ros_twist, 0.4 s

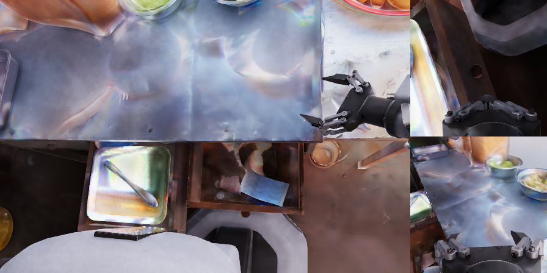R 389 -247 397, 41 71 -57, 87 -50 0, 90. L 29 354 97, 40 -15 -90, -85 31 -43, 0. Camera 152 -203 1059, 22 26 -94, 6 -97 -25

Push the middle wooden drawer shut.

right_twist: {linear: {x: 0.000, y: 0.000, z: 0.000}, angular: {x: 0.00, y: 0.00, z: 0.00}}
right_gripper: {position: 0.089}
left_twist: {linear: {x: 0.017, y: -0.002, z: -0.004}, angular: {x: 0.00, y: 0.00, z: 0.00}}
left_gripper: {position: 0.000}
